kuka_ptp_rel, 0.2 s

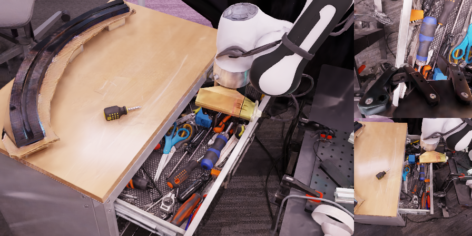R joints -10 1 22 -155 0 157 96, 402 85 -9, 2 0 -100, 100 9 2, 49. Camera 199 846 827, 28 -63 -72, -91 -41 0

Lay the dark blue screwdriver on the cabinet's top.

PTP_REL {A1 0.59, A2 1.62, A3 -0.56, A4 0.78, A5 -1.95, A6 0.25, A7 4.26}
GRIP(48.9)
